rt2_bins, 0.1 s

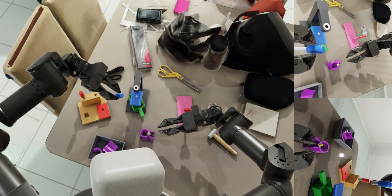R 388 -101 77, -15 89 -42, 99 17 1, 14. L 475 93 220, -10 -63 -77, -96 26 -10, 18. Camera 32 -48 1164, 42 2 -91, 7 -100 1

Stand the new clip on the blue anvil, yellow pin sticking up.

0 128 128 128 128 128 128 219 135 115 137 107 134 129 255
